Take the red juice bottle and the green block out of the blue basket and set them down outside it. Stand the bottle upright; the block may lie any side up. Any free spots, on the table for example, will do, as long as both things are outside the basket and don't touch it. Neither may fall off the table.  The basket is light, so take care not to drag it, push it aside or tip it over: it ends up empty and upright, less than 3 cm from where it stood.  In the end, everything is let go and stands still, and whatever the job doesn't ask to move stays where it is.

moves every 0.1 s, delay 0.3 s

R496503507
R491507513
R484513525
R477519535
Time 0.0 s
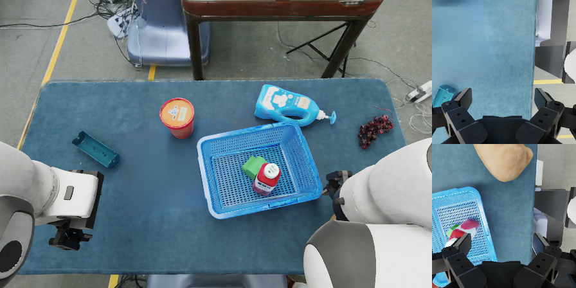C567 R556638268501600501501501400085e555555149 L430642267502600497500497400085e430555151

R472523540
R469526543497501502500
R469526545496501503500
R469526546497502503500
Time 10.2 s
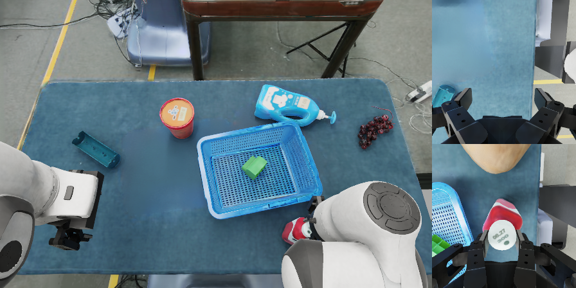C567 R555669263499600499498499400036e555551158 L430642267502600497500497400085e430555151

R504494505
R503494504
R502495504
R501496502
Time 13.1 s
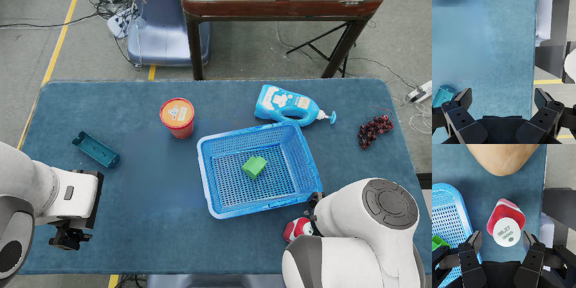C567 R556670265500600500501500400064e555550161 L430642267502600497500497400085e430555151

R493469510500510500500
R487468521500514500500
R481471529500517501500
R477483534499518501500
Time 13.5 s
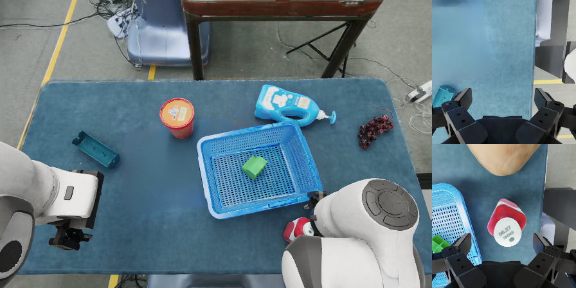C567 R556669266500600500500500400085e555550161 L430642267502600497500497400085e430555151

R474496537497519502500
R473508540496519503500
R473516543495519503500
R474521546496520503500
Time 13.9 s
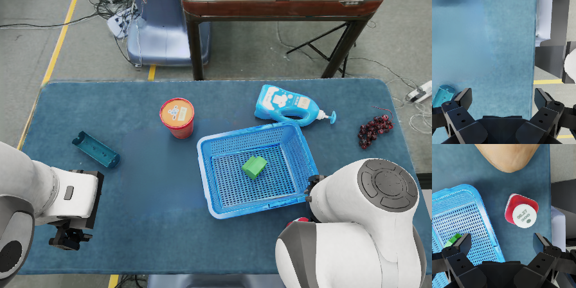C567 R552661274502600504487504401085e554550163 L430642267502600497500497400085e430555151

R474523547497520504500
R474524547497520504500
R475524546498520503500
R475523545498519503500
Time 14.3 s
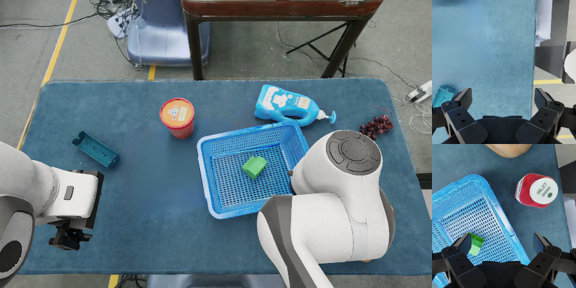C567 R545664285503600502472503404085e552547177 L430642267502600497500497400085e430555151

R475522545498519502500
R477523544498519502500
R479524545499519501500
R481529542499519500500
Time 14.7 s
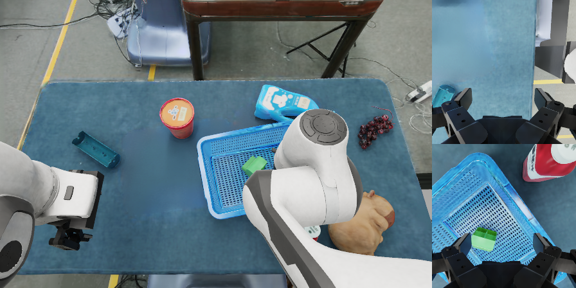C567 R538671296501600501456501410085e552548195 L430642267502600497500497400085e430555151

R482532539499518500500
R486525528499514500500
R488526522499509500500
R490524516499505500500
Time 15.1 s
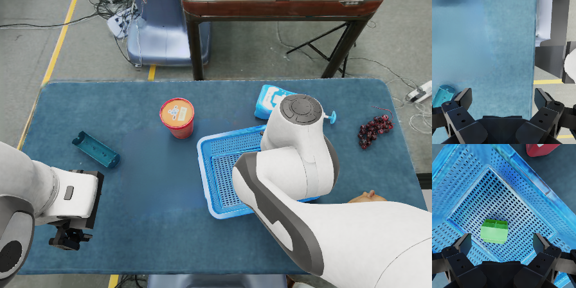C567 R533678307500600501442501419085e552551209 L430642267502600497500497400085e430555151

R491522514500504500500
R493518511500503500500
R494515509500503499500
R496513507500503499500
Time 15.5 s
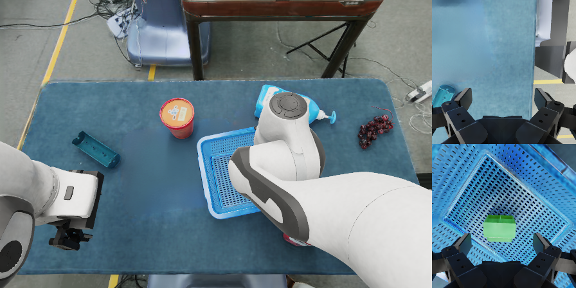C567 R530687313499600500436499423085e552555219 L430642267502600497500497400085e430555151

R496511507500503499500
R497510506500503499500
R497509506500503499500
R498509506501503499500
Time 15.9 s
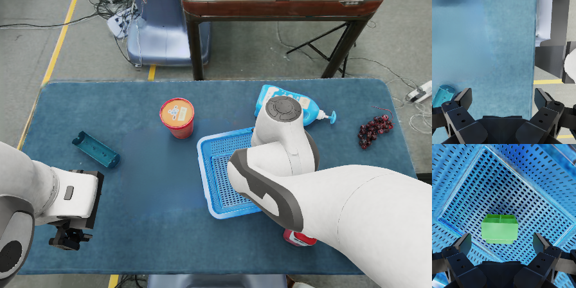C567 R529692314499600500436499423085e552557224 L430642267502600497500497400085e430555151

R498509506501503499500
R499507506501503499500
R499505505500503499500
R499502505500504499500
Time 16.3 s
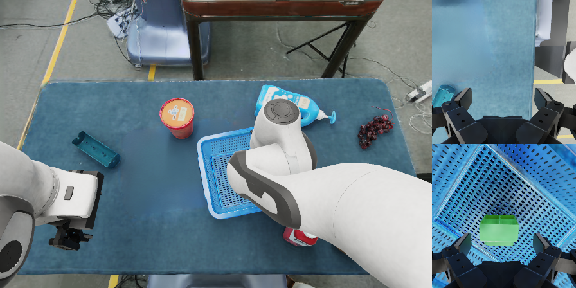C567 R529695314499600500436499423085e552558226 L430642267502600497500497400085e430555151

R499500505500503499500
R499499505500503499500
R499499505500503499500
R499500504500503499500
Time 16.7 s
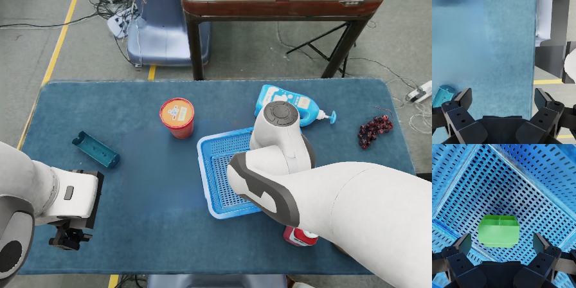C567 R529696314499600500436499423085e552559227 L430642267502600497500497400085e430555151

R499501503
hold
hold
hold
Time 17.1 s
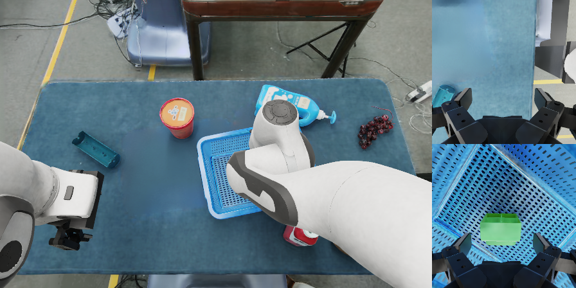C567 R528696315499600500434500425085e551559227 L430642267502600497500497400085e430555151

R502499499
R501498498
R501498498
R500498498
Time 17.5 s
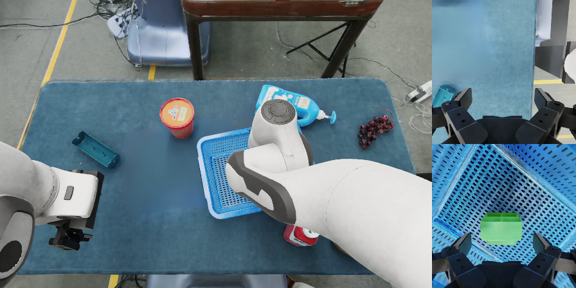C567 R528697316499600500434500425085e551560228 L430642267502600497500497400085e430555151

R500498499
R500498499
R500506500
R500513501
R500521501
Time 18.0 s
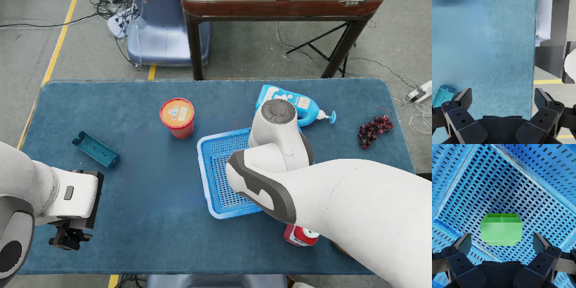C567 R528697316500600500434500425085e551560228 L430642267502600497500497400085e430555151

R499528502
R499530504
R498530506
R498524506
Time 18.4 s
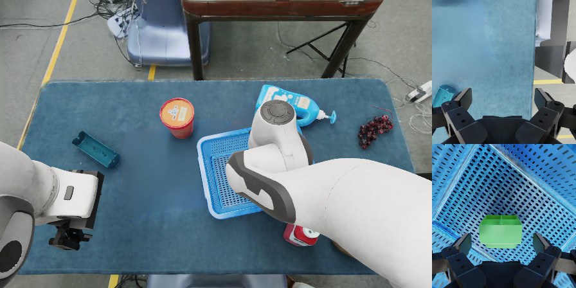C567 R529699315500600499434499425085e551561229 L430642267502600497500497400085e430555151

R497518507
R497511507502500500460
R497506506503500500460
R498503506503500500460
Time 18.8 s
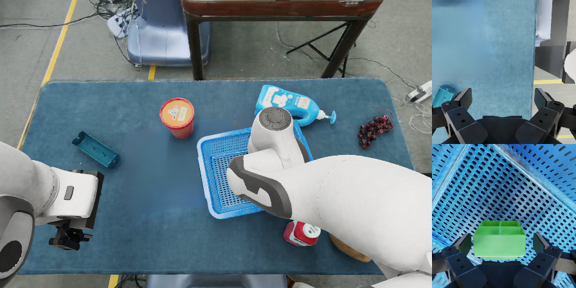C567 R529706315500600498434498425085e551564233 L430642267502600497500497400085e430555151

R498503505503500501460
R498503504502501501460
R499503504502501501460
R499503503502501501460
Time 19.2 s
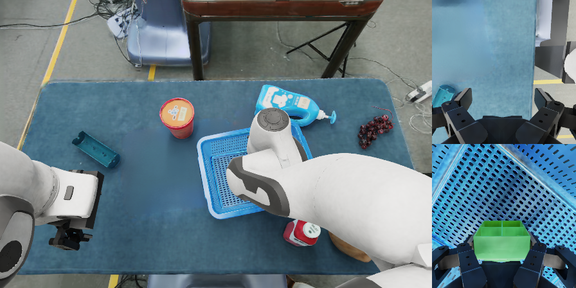C567 R529707315501600498434499425060e550565235 L430642267502600497500497400085e430555151

R499503502
R499503501
R499503499
R499503499
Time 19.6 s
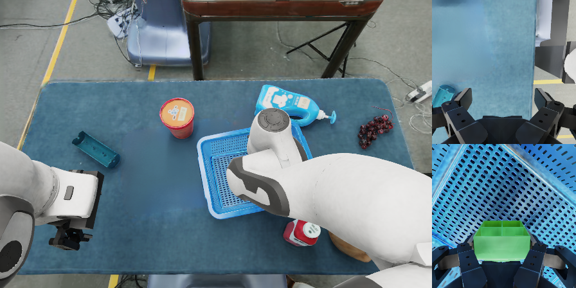C567 R528707316500600500434500425060e550565235 L430642267502600497500497400085e430555151

R499497499
R499491499
R499480498
R499469498
R499455498
R499442497
R500434494
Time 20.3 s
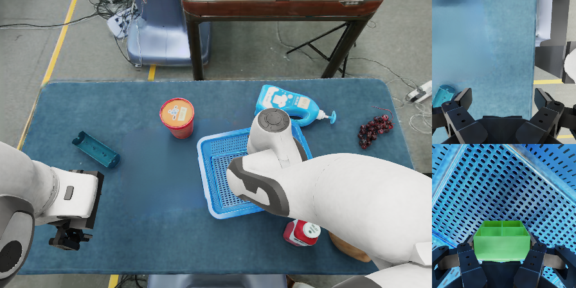C567 R528707317500600500434500425060e550564234 L430642267502600497500497400085e430555151

R501430492
R507432491498498500490
R513436491497497501490
R524445492497497501490
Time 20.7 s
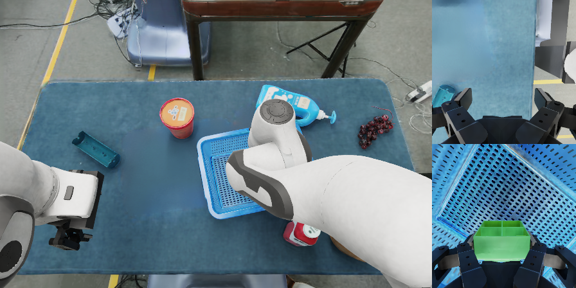C567 R528696319500600502432502426060e550561229 L430642267502600497500497400085e430555151

R534452493497497501490
R544463495497497501490
R549472495497497501490
R550480495497497502490
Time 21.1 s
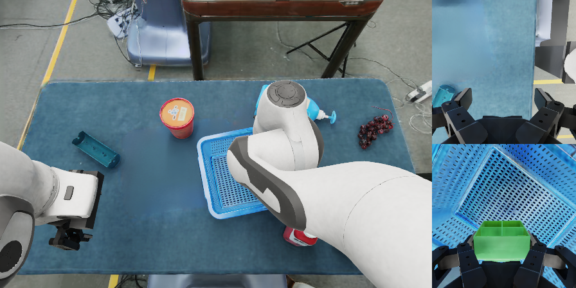C567 R531681319501600503432502427060e551556220 L430642267502600497500497400085e430555151

R549485495497497502490
R548486495497497502490
R547486496497497502490
R546486497497497502490
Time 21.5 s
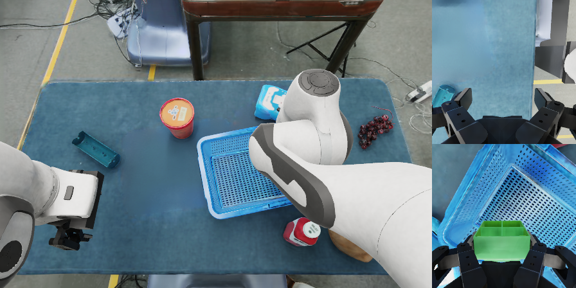C567 R546676321502600503432503427060e554554217 L430642267502600497500497400085e430555151

R545487498497497502490
R545489499497497503490
R545490500497497503490
R545492501497497503490
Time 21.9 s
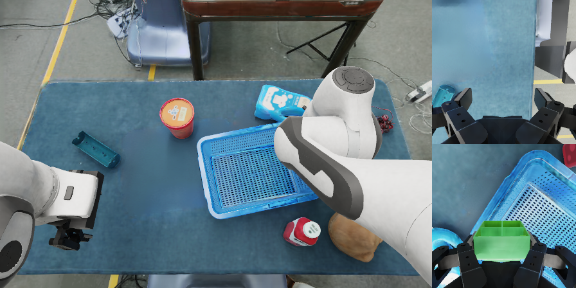C567 R561676322502600503432504427060e557554217 L430642267502600497500497400085e430555151

R546493503497497503490
R545495503497497503490
R545496504497497504490
R543502504497497504490
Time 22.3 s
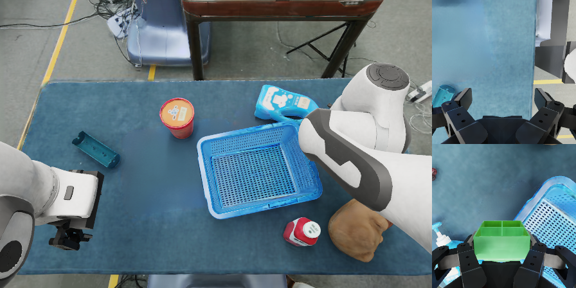C567 R575674323503600503432504427060e560555218 L430642267502600497500497400085e430555151

R542507504497497504490
R536517503497497504490
R530526503497497504490
R520534503498496503490
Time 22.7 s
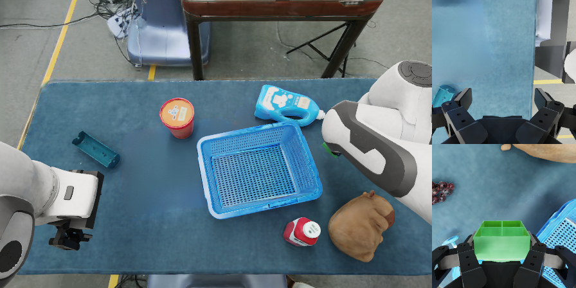C567 R590676325503600502432504427060e564557222 L430642267502600497500497400085e430555151

R513538505499496503490
R506527504500497503490
R502524504500497503490
R501519503500497503490
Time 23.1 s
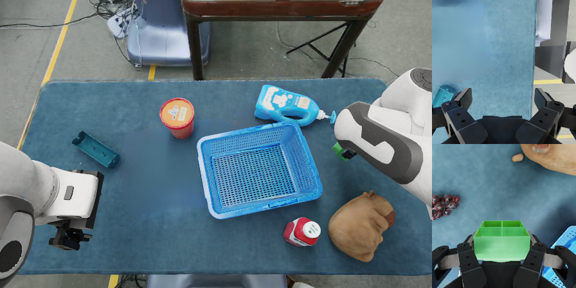C567 R599685325503600500432502427060e567561228 L430642267502600497500497400085e430555151

R501516503501497503490
R501511503501497503490
R501509502500497503490
R500507502500497504490
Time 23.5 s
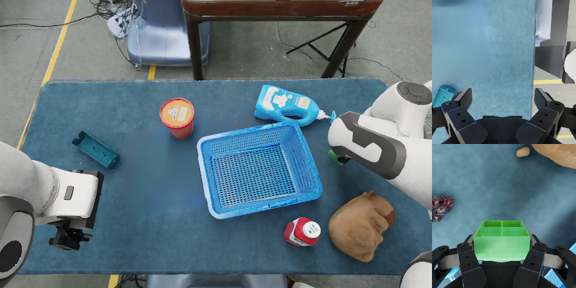C567 R600695325503600500432502427060e569565233 L430642267502600497500497400085e430555151

R501505502500498504490
R501504503501498503490
R501503503501498503490
R501503503501497503490
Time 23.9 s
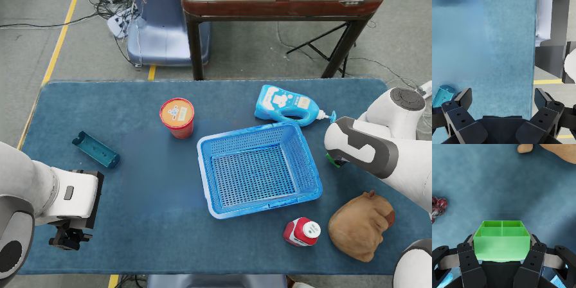C567 R600700325503600499432501426060e570567236 L430642267502600497500497400085e430555151

R501503502500497503490
R501501502500497503490
R501498502500498503490
R501495503501498503490
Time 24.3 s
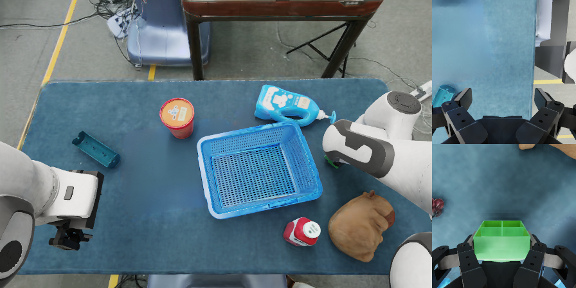C567 R600703325503600500432502426060e570569237 L430642267502600497500497400085e430555151

R501493503501498503490
R501492503501498503490
R501493502500498503490
R501493501500498503490
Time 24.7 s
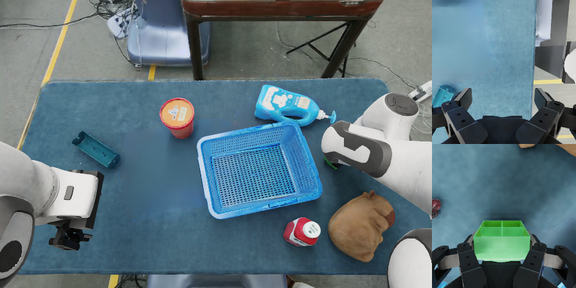C567 R600705325503600500432501426060e570569238 L430642267502600497500497400085e430555151

R500494500499498502490
R497496498
R496497498
R496498498
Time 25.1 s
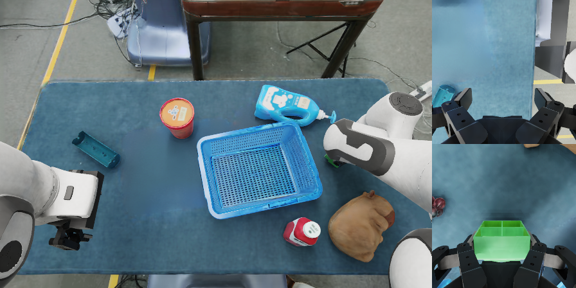C567 R601704326501600501433502426060e571569238 L430642267502600497500497400085e430555151

R497498498
R499498498
R500498498
R501498498
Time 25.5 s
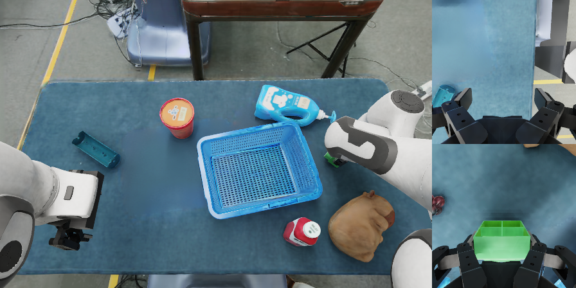C567 R600704326500600500434500425060e571569238 L430642267502600497500497400085e430555151

R501498499
R500498499
R500498499
hold
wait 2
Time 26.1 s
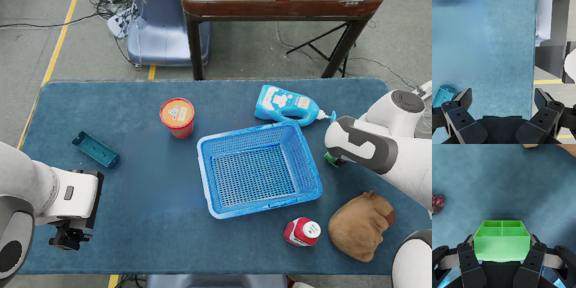C567 R600703326500600500434500425060e571569238 L430642267502600497500497400085e430555151

hold
R500506498
R500511498
R500515498
R500518499
R500519501
R501519503
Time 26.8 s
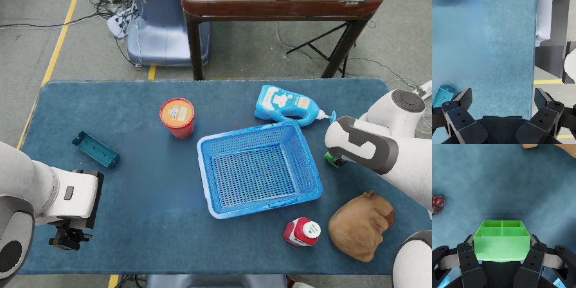C567 R600703326500600499434499425060e571569238 L430642267502600497500497400085e430555151

R502517505
R502514506
R502512507503500499525
R502511507503500499525
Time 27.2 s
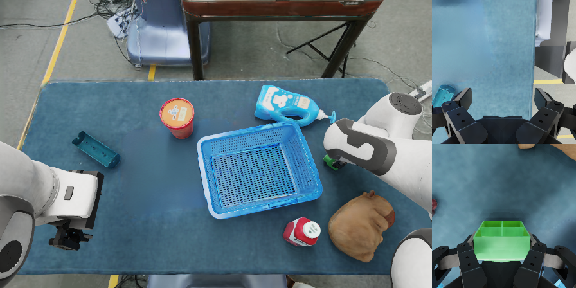C567 R600706324499600498434498425060e571570238 L430642267502600497500497400085e430555151

R502510507502500500525
R502509506502500500518
R501503505502500500505
R501497504
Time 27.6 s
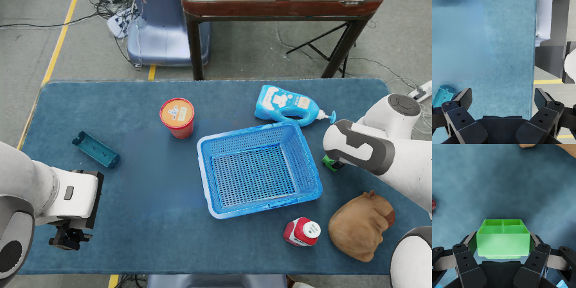C567 R600707324500600498434498425074e572570239 L430642267502600497500497400085e430555151

R501483504
R501472503
R501458503
R500447501
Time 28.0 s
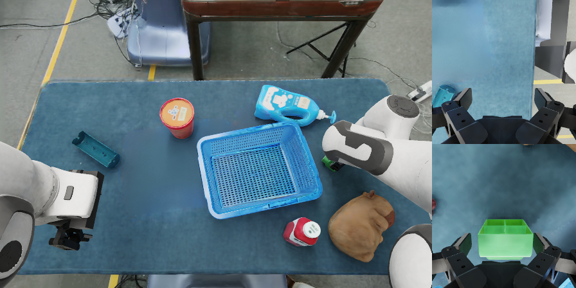C567 R600707325500600499434499425085e572570239 L430642267502600497500497400085e430555151

R499442498
R499441497
R499457496
R499474495
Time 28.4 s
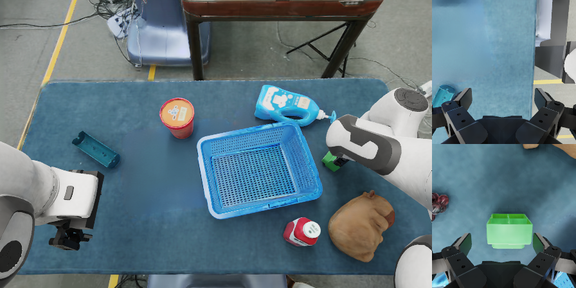C567 R600699327500600501434501425085e571567236 L430642267502600497500497400085e430555151

R500489495
R500498495
R500500495
R500500495
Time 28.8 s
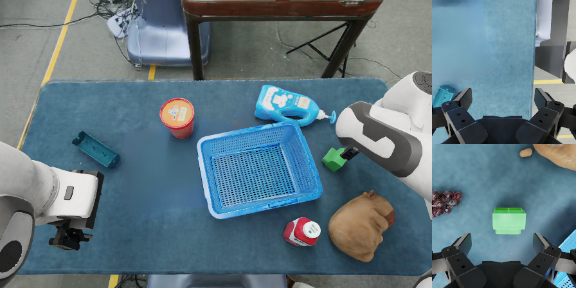C567 R600686327500600502434502425085e569562230 L430642267502600497500497400085e430555151

R500499496
R501499497
R501498498
R501498499
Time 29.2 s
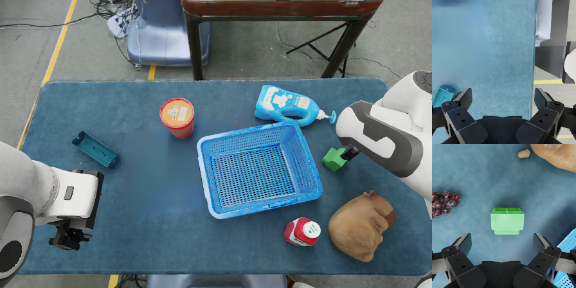C567 R600687326500600501434500425085e569562229 L430642267502600497500497400085e430555151

hold
R499498500
R499498500
R499498500
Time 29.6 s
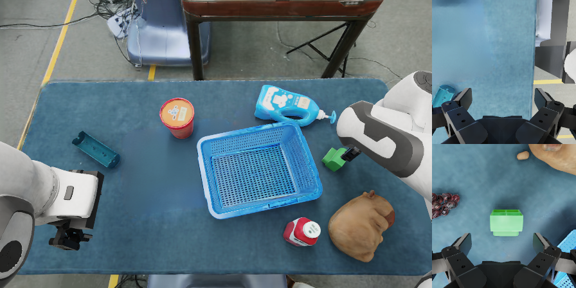C567 R600687326500600500434500425085e569562229 L430642267502600497500497400085e430555151

R499498500
R499498500
hold
hold
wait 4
